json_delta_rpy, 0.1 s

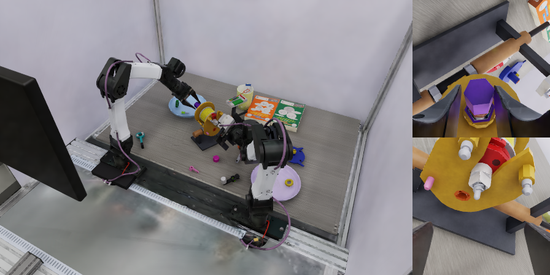R 277 -41 133, 42 89 -14, 80 -29 53, 86. L 374 149 139, 44 -43 -79, 70 -40 60, 27. Camera -623 -412 1006, 65 33 -69, 45 -89 0

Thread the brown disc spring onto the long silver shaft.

{"right": {"grip": 1.00}, "left": {"position": {"x": -0.3, "y": -0.6, "z": -0.4}, "grip": 0.00}}
